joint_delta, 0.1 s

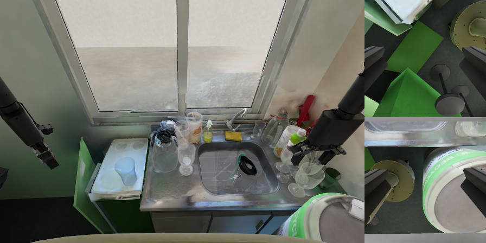R joints -30 53 68 -98 64 140 33, 452 -415 380, -1 -1 -100, 3 -100 1, 78. L joints -143 -68 118 -111 -62 140 -15, 460 425 388, -1 0 -100, -66 -75 1, 78. Torso joints 402. Base. Head 0 41. Camera 114 -1 853, 75 -1 -66, 0 -100 1

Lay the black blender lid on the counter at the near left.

B510500506
